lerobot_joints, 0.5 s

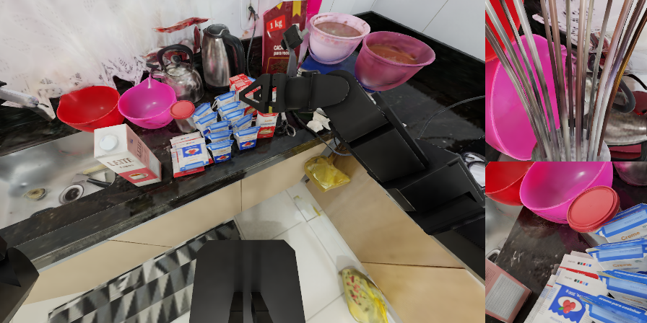R joints -37 26 42 -120 -72 -26 51, 529 3 260, 44 81 -39, 65 -58 -49, 55. L joints 12 -42 36 112 81 62 -69, 507 509 292, 89 -13 -44, 40 -27 88, 21. Torso joints 13. Base. Camera 218 25 503, 50 0 -87, -1 -100 0
{"right_j1.pos": -37.1, "right_j2.pos": 26.4, "right_j3.pos": 42.5, "right_j4.pos": -119.7, "right_j5.pos": -72.0, "right_j6.pos": -26.0, "right_j7.pos": 50.6, "right_grip.pos": 55, "left_j1.pos": 11.9, "left_j2.pos": -42.2, "left_j3.pos": 35.8, "left_j4.pos": 111.6, "left_j5.pos": 80.9, "left_j6.pos": 61.8, "left_j7.pos": -68.8, "left_grip.pos": 21, "t1.pos": 12.9, "forward.pos": 0.0, "left.pos": 0.0, "turn_left.pos": 0.0}

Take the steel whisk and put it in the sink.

{"right_j1.pos": -29.5, "right_j2.pos": 38.9, "right_j3.pos": 38.5, "right_j4.pos": -125.2, "right_j5.pos": -63.9, "right_j6.pos": -40.9, "right_j7.pos": 49.9, "right_grip.pos": 56, "left_j1.pos": 6.2, "left_j2.pos": -48.1, "left_j3.pos": 26.6, "left_j4.pos": 94.9, "left_j5.pos": 76.3, "left_j6.pos": 57.8, "left_j7.pos": -68.1, "left_grip.pos": 0, "t1.pos": 12.9, "forward.pos": 0.0, "left.pos": 0.0, "turn_left.pos": 0.0}
